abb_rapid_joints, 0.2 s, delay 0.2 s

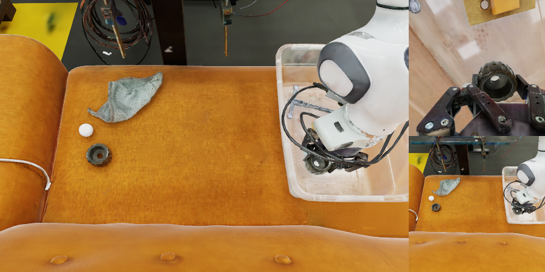R joints 51 92 -14 -65 23 155 59, 500 384 33, 5 -6 -100, 49 87 -3, 61. Camera 730 95 657, -44 0 -90, 1 100 0
MoveAbsJ [50.9,92.1,-13.9,-65.2,22.7,155.0,58.6], vmax, fine, tool0;
g_MoveTo 61.1;

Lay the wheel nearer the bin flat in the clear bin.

MoveAbsJ [48.7,93.5,-11.9,-62.8,18.1,155.1,61.7], vmax, fine, tool0;
g_MoveTo 82.5;
